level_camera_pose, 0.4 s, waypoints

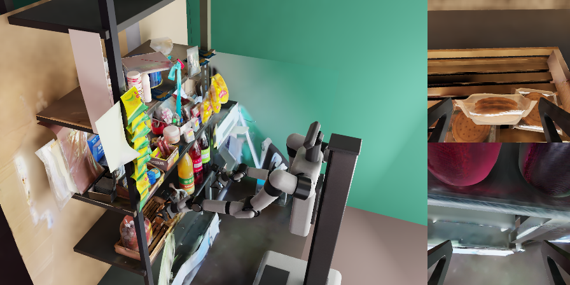R 4 1583 1901, -66 65 37, 33 -19 92, 89. L -277 1505 1575, -80 47 37, 42 0 91, 86. Base. Camera 1197, 0 56 83, 100 0 0
R501896725434565537533481592089 L431876644420547537542500591086 B500500500

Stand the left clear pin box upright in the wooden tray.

R502896725435566538532478592090 L432875643420547537542500591088
